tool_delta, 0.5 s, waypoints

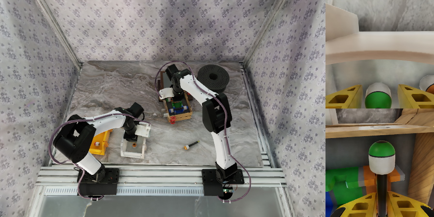R 73 869 556, -4 98 18, -19 -18 97, 9. L -154 931 348, 11 99 -2, -11 -1 -99, 34. Camera 952, 0 87 49, 100 0 0

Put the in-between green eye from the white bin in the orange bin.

R497498449501500499491 L499498501501499500499
